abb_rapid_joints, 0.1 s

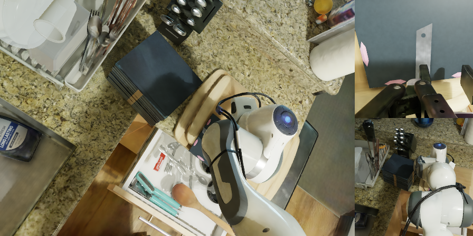R joints -21 19 -1 -114 1 132 -73, 564 -229 95, 0 -1 -100, -76 65 0, 37. Camera 425 240 1000, 19 -35 -92, 3 -93 36
MoveAbsJ [-20.8,18.6,-1.1,-113.5,0.5,132.2,-72.9], vmax, fine, tool0;
g_MoveTo 36.6;

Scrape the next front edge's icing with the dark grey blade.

MoveAbsJ [-22.0,22.6,-1.0,-110.8,1.6,133.6,-74.6], vmax, fine, tool0;
g_MoveTo 36.4;
